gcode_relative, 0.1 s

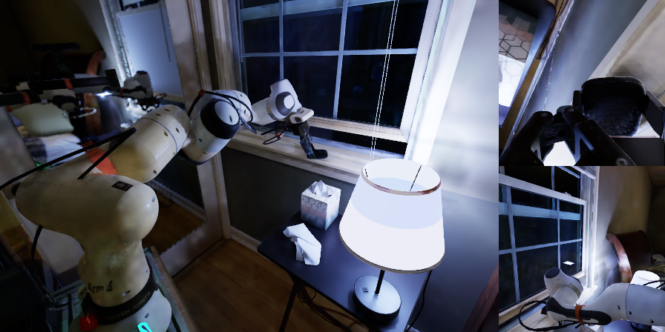R 819 215 208, 27 -34 -90, 77 64 -1, 63. Camera 38 -446 686, 49 74 -46, 81 -58 -7

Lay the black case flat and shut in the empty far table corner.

G91 G1 X-0.4 Y0.3 Z0.1 A0.0 B0.0 C0.0 S22.8
